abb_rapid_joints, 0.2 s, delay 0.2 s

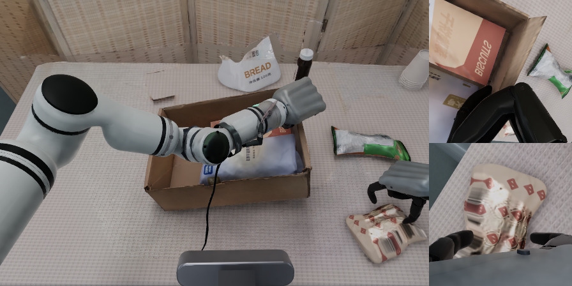R joints 39 -65 -20 -70 -111 55 18, 305 -361 59, -40 11 -91, 75 61 -25, 64, tips -5 94 126, -16 144 142, -19 80 84, -35 83 78, -48 85 62. L joints -88 -103 -25 -66 41 31 68, 477 -153 168, 3 -22 -97, 41 -89 22, 14, tips 24 98 112, 48 111 132, 34 80 72, 52 83 65, 65 78 56. Camera 12 11 713, 59 4 -81, 3 -100 -3
T_ROB_R: MoveAbsJ [39.0,-64.8,-19.7,-70.3,-110.7,54.7,17.7], vmax, fine, tool0;
T_ROB_R: g_MoveTo 64.0;
T_ROB_R: Set_thumb [-4.8,94.4,126.2];
T_ROB_R: Set_index [-15.7,144.4,141.5];
T_ROB_R: Set_middle [-19.5,80.3,84.2];
T_ROB_R: Set_ring [-35.0,83.1,77.6];
T_ROB_R: Set_little [-48.3,85.1,61.7];
T_ROB_L: MoveAbsJ [-87.8,-103.0,-25.0,-65.9,40.7,31.0,68.0], vmax, fine, tool0;
T_ROB_L: g_MoveTo 14.2;
T_ROB_L: Set_thumb [23.6,98.0,111.6];
T_ROB_L: Set_index [48.0,111.0,131.8];
T_ROB_L: Set_middle [34.5,80.1,72.4];
T_ROB_L: Set_ring [52.1,83.2,64.5];
T_ROB_L: Set_little [65.3,78.2,55.8];

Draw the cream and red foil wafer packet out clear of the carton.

T_ROB_R: MoveAbsJ [35.8,-55.3,-18.4,-78.8,-108.9,59.5,16.0], vmax, fine, tool0;
T_ROB_R: g_MoveTo 89.4;
T_ROB_R: Set_thumb [-5.8,89.0,131.3];
T_ROB_R: Set_index [-14.7,152.1,140.9];
T_ROB_L: MoveAbsJ [-95.2,-109.9,-22.3,-53.7,33.8,26.3,71.0], vmax, fine, tool0;
T_ROB_L: g_MoveTo 0.0;
T_ROB_L: Set_thumb [23.5,98.0,111.8];
T_ROB_L: Set_index [47.9,110.8,131.7];
T_ROB_L: Set_middle [34.4,80.2,72.3];
